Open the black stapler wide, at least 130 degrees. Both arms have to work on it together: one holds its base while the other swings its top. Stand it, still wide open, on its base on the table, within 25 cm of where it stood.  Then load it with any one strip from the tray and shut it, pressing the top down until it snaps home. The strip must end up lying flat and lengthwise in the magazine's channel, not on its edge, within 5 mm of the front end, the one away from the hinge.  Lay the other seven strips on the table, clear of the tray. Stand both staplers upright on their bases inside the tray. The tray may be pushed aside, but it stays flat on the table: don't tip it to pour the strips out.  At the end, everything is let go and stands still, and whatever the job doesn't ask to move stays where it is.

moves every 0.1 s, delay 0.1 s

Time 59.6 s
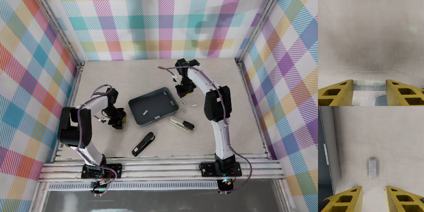C560 R535720398500600496588502548023 L444732354533594489514507599034

L500505512506501499500
L499501510505501499500
L499499508505501499500
L499498507504501499500
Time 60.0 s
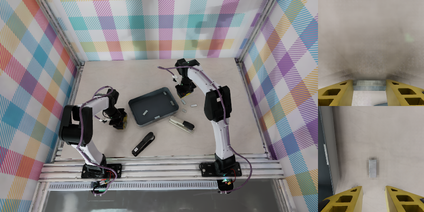C560 R535720398500600496588502548023 L445735355533594491514504599034

L499498506504501499500
L499497506504501499500
L499498505503501499500
L499498504
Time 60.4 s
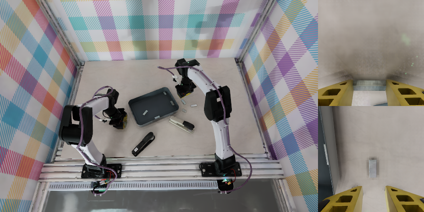C560 R535720398500600496588502548023 L444735356533594492515503599034

L499498503
L500498501
L501498501
L501498500
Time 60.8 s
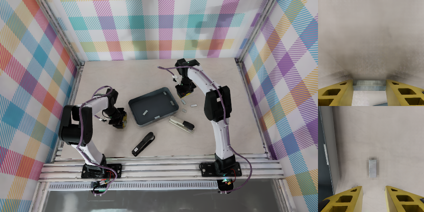C560 R535720398500600496588502548023 L444735357533594493515502599034

L501498500
L501498500
L501498500
L501498500
L501498500
L501498500
L501498500
L501498500501500500517
L501498500501500500517
L500489500500500500511
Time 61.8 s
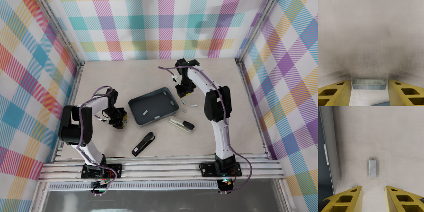C560 R535720398500600496588502548023 L444735357534594494515501599045

L500481500
L501463499499503501500
L502447500499506501500
L521447503500518503500
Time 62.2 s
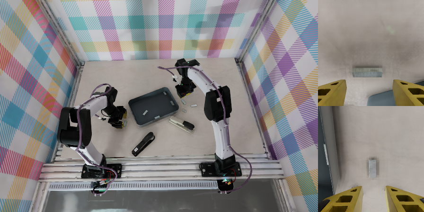C560 R535720398500600496588502548023 L444726359534594496516498599050

L540456502499529505500
L556478500498539507500
L558497501496543510500
L554509503496544513500
